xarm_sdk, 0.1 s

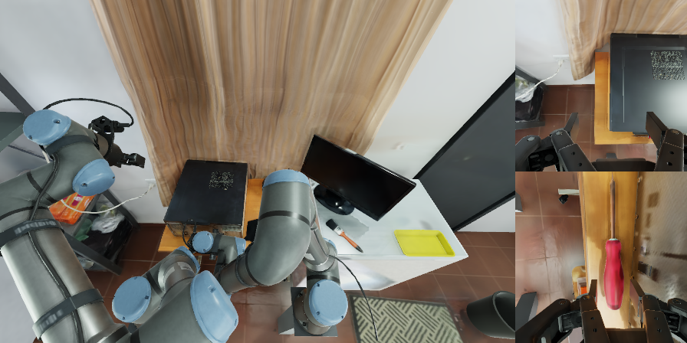R 276 115 52, 32 -1 -95, 95 -2 32, 38. L 374 375 532, 47 0 -88, 1 -100 0, 75. Camera -108 -61 1075, 65 -2 -76, 1 -100 3
right.set_servo_cartesian([276.2, 115.3, 51.8, 161.2, 0.3, 88.9])
right.set_gripper_position(373)
left.set_servo_cartesian([373.5, 374.7, 532.4, -179.9, -27.8, 0.4])
left.set_gripper_position(725)

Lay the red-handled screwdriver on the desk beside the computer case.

right.set_servo_cartesian([262.9, 86.8, 88.5, 161.2, 0.2, 88.9])
right.set_gripper_position(370)
left.set_servo_cartesian([373.4, 374.6, 532.2, -179.9, -27.8, 0.4])
left.set_gripper_position(846)
